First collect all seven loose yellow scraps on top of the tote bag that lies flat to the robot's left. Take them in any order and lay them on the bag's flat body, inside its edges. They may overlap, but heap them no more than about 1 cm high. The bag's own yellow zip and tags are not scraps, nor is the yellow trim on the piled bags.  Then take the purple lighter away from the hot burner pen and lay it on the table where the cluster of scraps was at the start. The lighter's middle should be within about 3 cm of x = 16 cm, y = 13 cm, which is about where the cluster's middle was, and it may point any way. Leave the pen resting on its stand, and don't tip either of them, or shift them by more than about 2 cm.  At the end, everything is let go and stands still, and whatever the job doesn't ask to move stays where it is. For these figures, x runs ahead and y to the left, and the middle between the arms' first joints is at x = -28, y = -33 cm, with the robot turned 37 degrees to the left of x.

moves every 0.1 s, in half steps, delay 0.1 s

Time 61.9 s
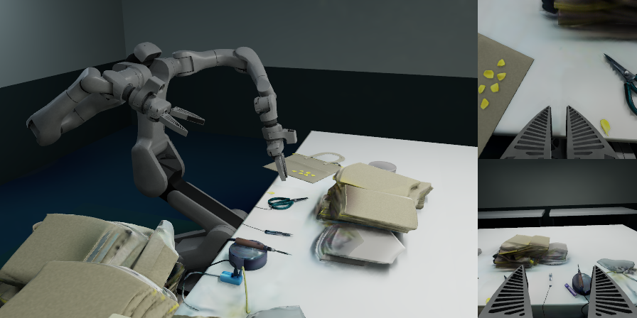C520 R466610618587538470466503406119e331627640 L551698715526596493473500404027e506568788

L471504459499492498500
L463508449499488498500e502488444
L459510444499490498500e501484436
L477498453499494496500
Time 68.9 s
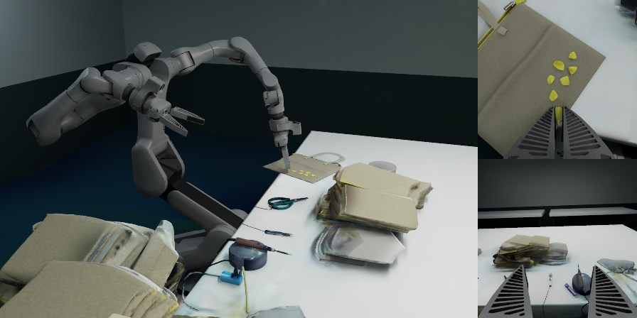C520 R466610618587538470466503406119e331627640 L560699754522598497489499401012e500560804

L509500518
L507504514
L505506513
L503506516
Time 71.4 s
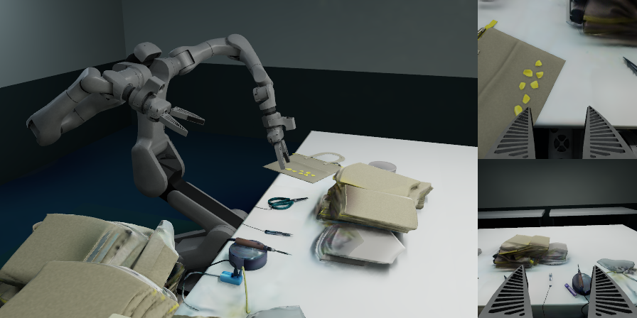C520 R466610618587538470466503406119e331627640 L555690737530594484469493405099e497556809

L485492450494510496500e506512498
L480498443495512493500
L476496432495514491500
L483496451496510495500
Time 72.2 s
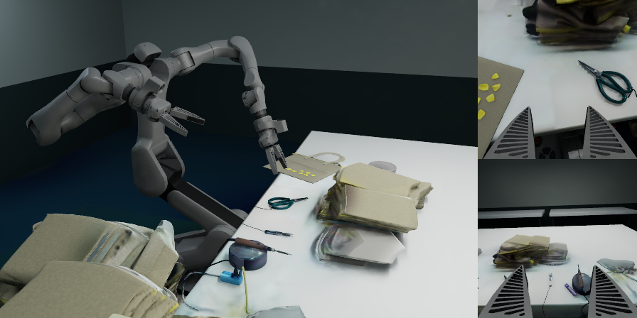C520 R466610618587538470466503406119e331627640 L546688711535589470453489412099e500559803

L483500453496510495500e511514483
L479504442495510493500
L477500428495512493500
L482500449496508495500
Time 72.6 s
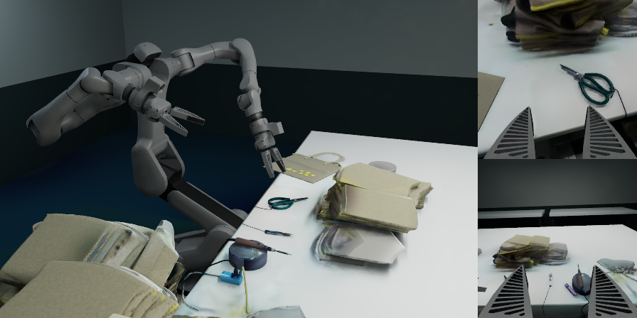C520 R466610618587538470466503406119e331627640 L543687700536586465446488416099e502561798

L483500451496508495500
L480500437496510495500
L477500428495512493500
L485502452498508494500
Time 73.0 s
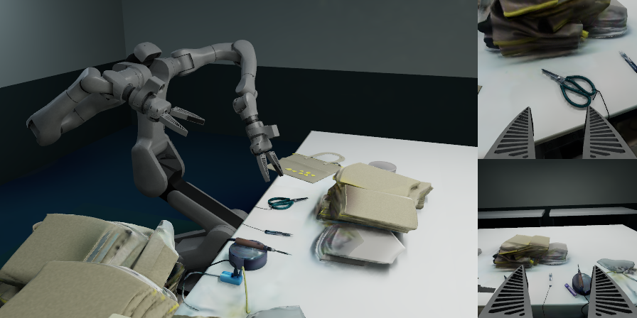C520 R466610618587538470466503406119e331627640 L539687690537584460441488420099e504562792

L485502452498508494500
L484500438495510493500
L479502429495510493500e511524458
L484502448496508495500e506520470
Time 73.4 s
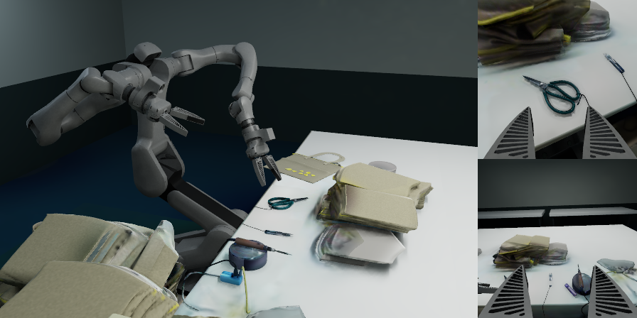C520 R466610618587538470466503406119e331627640 L536687678538581456436488424099e506564784

L483508453497508497500
L482504438496510495500
L476502426495512493500
L481502447496508495500
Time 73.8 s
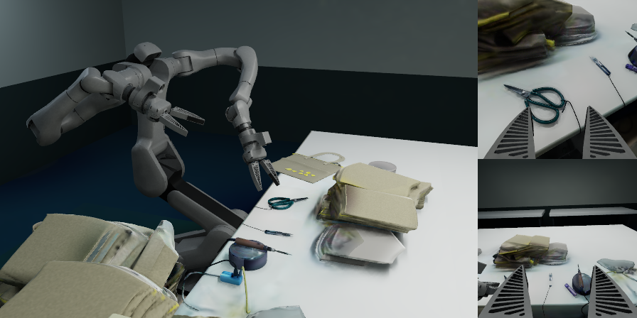C520 R466610618587538470466503406119e331627640 L532688667537579451431489429099e507567777

L483502447496508495500
L483500434494510494500
L476502426494512494500
L481504447496508495500
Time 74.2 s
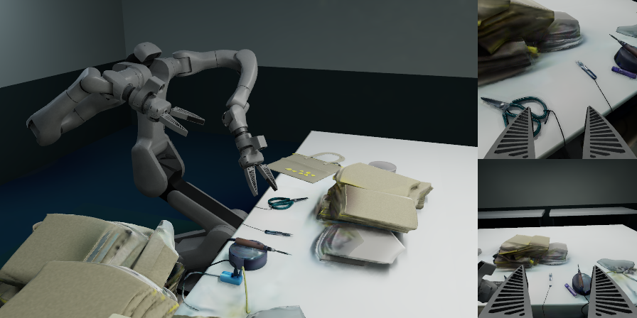C520 R466610618587538470466503406119e331627640 L528688655537575446426489434099e507570769

L481502445496508495500
L481502435495510493500
L476502426494512494500e494532458
L481502445494508496500e497526473
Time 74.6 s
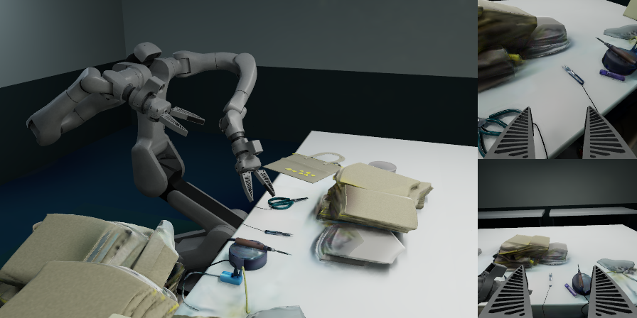C520 R466610618587538470466503406119e331627640 L525688643537572441421491439099e506574761

L479512452497508497500
L478508438496512495500
L476506426495512493500
L481504447496508495500
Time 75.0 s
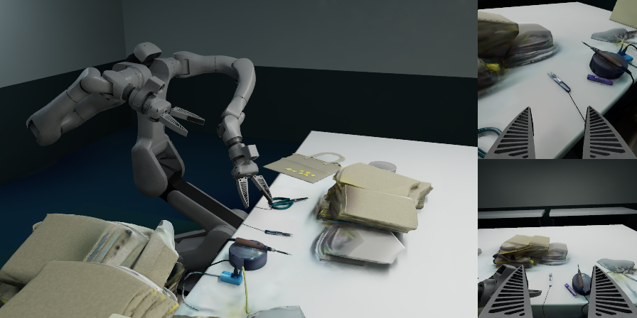C520 R466610618587538470466503406119e331627640 L521689632535569436417492445099e504578754

L478506449496510495500e491528474
L479506435494512494500e487534469
L473514431495514493500
L480508450496510495500
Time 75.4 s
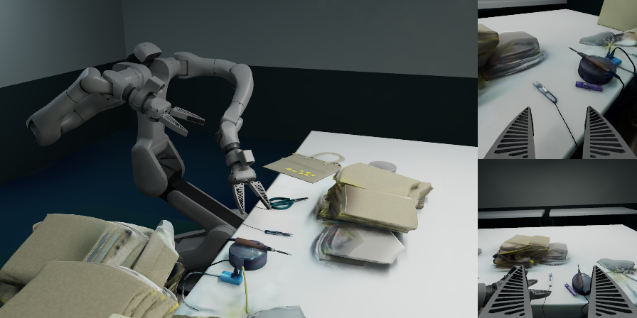C520 R466610618587538470466503406119e331627640 L517690618533564430412494453099e501584746

L479508448495510493500
L479510435495514491500
L475512428493516492500
L483508451496510495500e481530477
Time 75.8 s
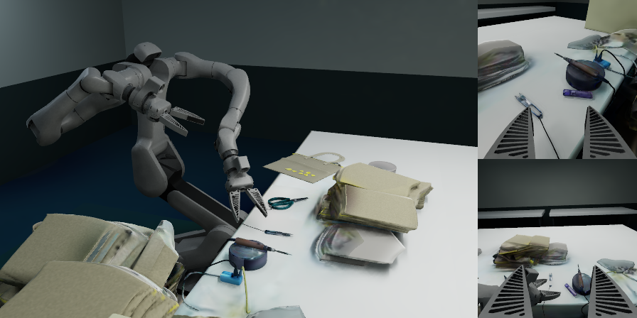C520 R466610618587538470466503406119e331627640 L514692606529559425408497462099e497588738

L483512451497506497500e478534474
L482518443497506497500
L479516442497508497500
L481510452499506496500
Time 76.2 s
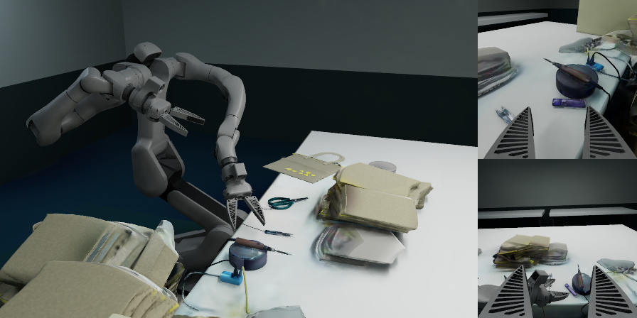C520 R466610618587538470466503406119e331627640 L511693597528557422406499465099e492593733

L487508470
L489510476
L494512477e481524488
L494512477e483526489
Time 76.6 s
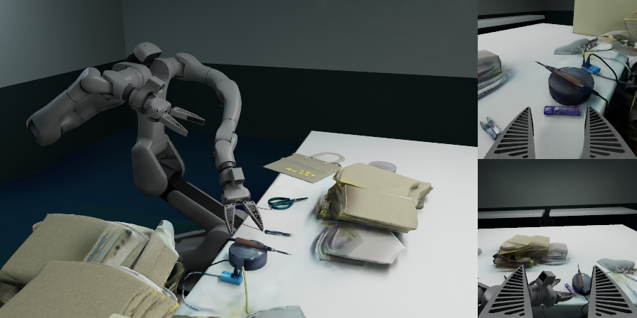C520 R466610618587538470466503406119e331627640 L510694590527556422406500467099e487596728

L493518486
L493512487
L495506487
L495504487
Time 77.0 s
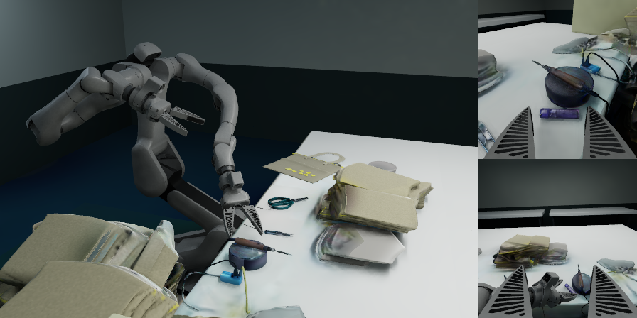C520 R466610618587538470466503406119e331627640 L509697588527556422406500467099e484600726

L496504489
L496504489
L497504491e493514498
L495502493e499512503
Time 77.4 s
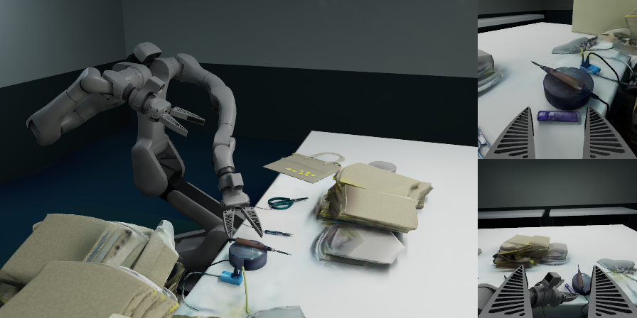C520 R466610618587538470466503406119e331627640 L509697585527556422406500467099e481601724

L496510501
L501504502
hold
hold
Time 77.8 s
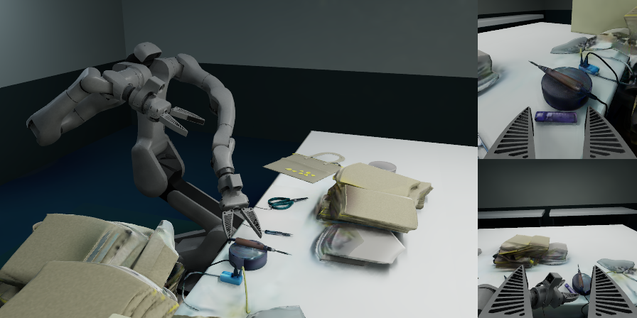C520 R466610618587538470466503406119e331627640 L508698585527556422406500467099e481603724

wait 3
L503508497498506501500
L507514495498510501500
L509514495500510500500
L504506494500506500500
L501508497
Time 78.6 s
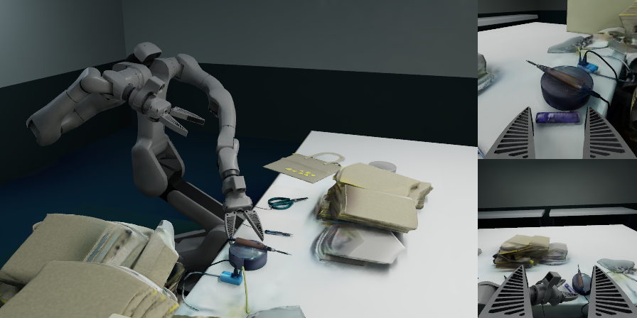C520 R466610618587538470466503406119e331627640 L510700584522556420404499473099e480604723

L499512498
L499512498
L497508499e497516503
L497508499e500516506
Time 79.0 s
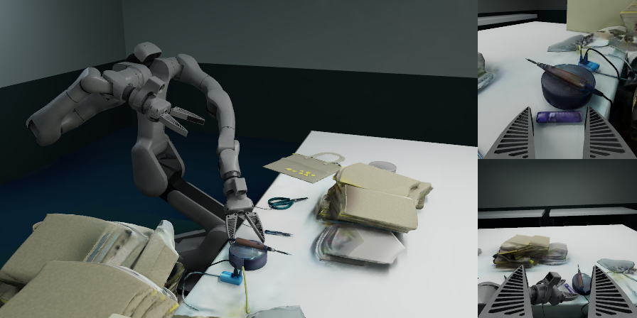C520 R466610618587538470466503406119e331627640 L510701583522556420404499473099e478605722

L498518505
L499512503
L497502499
hold
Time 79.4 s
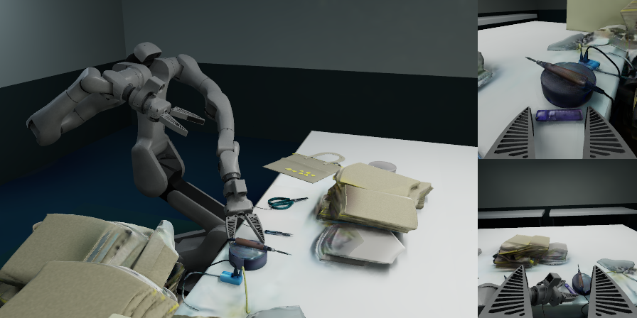C520 R466610618587538470466503406119e331627640 L511703584522556420404499473099e477607723

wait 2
L497500499500500500494
L497500499500500500494
L498500501500500500488
L498500501500500500488
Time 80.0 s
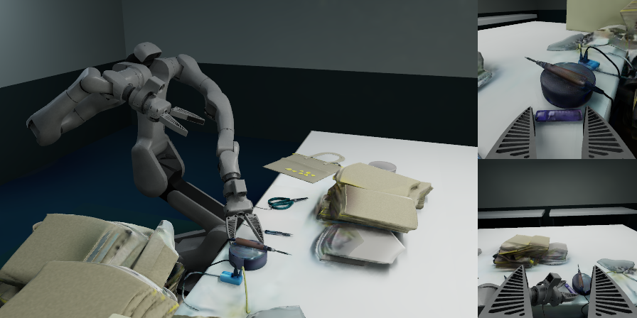C520 R466610618587538470466503406119e331627640 L510703583522556420404499473091e477607723

L500500500500500500488
L498500501500500500488
L500502500500500500494
L500502500500500500494
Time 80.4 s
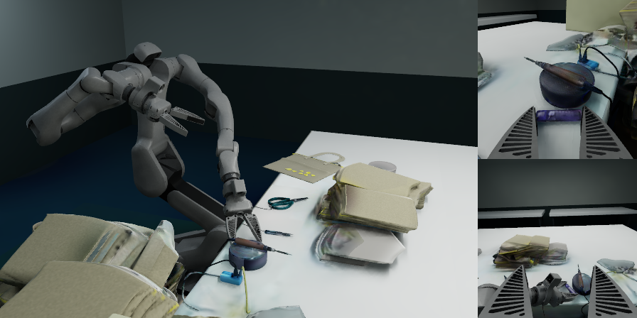C520 R466610618587538470466503406119e331627640 L510703583522556420404499473084e478607723

L503500501500500500494
L501500502500500500504
hold
hold
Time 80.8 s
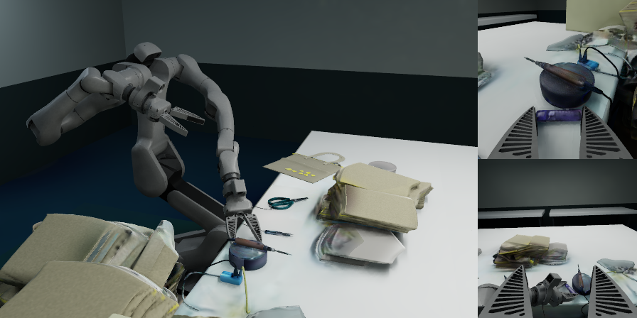C520 R466610618587538470466503406119e331627640 L510703583522556420404499473084e478607723

hold
L501478508
L502456516
L526438548500492500500
L547434579500486500500
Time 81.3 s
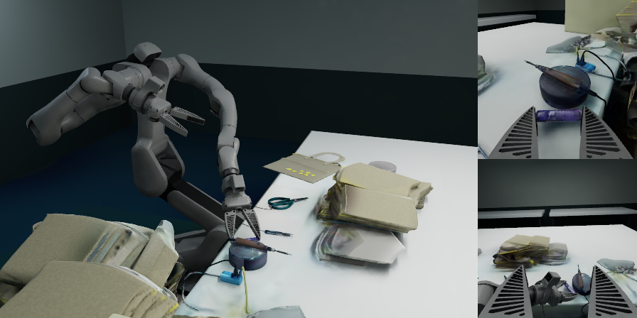C520 R466610618587538470466503406119e331627640 L509697586522556420404499473084e485604728

L557432595500484500500e584480606
L559432594499482498500e567486606
L550466586499484498500
L539490575500486500500
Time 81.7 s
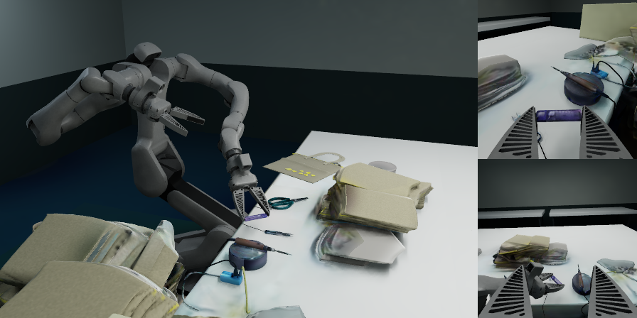C520 R466610618587538470466503406119e331627640 L519685603531556423407500463084e499600746

L539492569501484502500
L526492544499490503500
L525496542498492501500
L533498556498490501500
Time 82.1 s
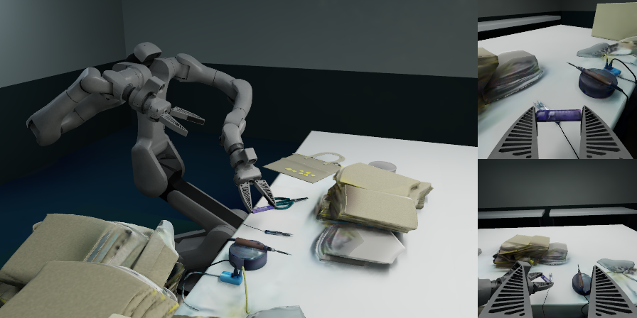C520 R466610618587538470466503406119e331627640 L525684615537556426411500455084e504600757

L538500567500490500500e511516562
L527504546500494500500e505516545
L524510549500494500500
L530508560500492500500
